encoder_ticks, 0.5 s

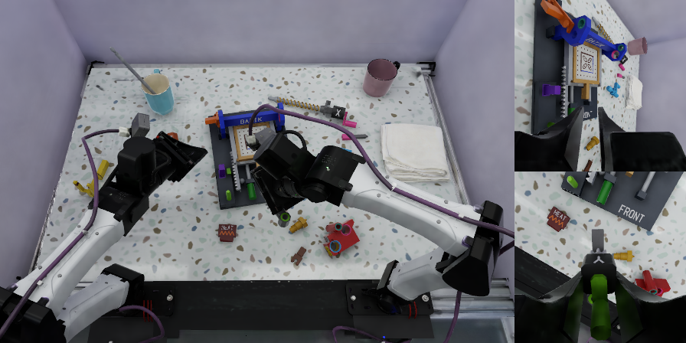R joints 60 82 79 -57 12 23, 182 -33 193, 42 32 -85, 56 -83 -3, 36. L joints -22 55 35 -4 4 -60, 297 144 191, 82 -39 -41, 12 -58 80, 17. Camera -168 10 949, 48 0 -88, -1 -100 0
2726,2980,2943,1403,2184,2310,36,1801,2675,2449,2004,2090,1365,17

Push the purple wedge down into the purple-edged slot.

2730,3022,2930,1427,2200,2313,0,1756,2884,2685,1719,2034,1480,16
